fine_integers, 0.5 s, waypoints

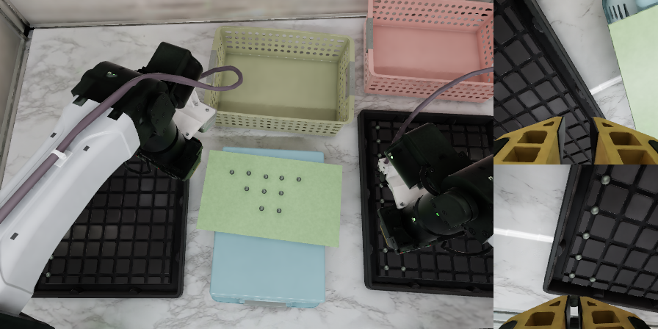R 211 -212 117, -5 -2 -100, 22 -98 1, 7. L 339 152 129, 4 -2 -100, -52 -85 0, 18. Camera 145 32 694, 32 0 -95, -3 -100 -1
21108,-21200,11742,31075,3409,-829,733,33920,15192,12933,30115,-8435,640,1771

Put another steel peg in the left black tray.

19243,-23809,8702,31441,1126,-143,282,29652,6836,14290,29663,-10315,615,1775
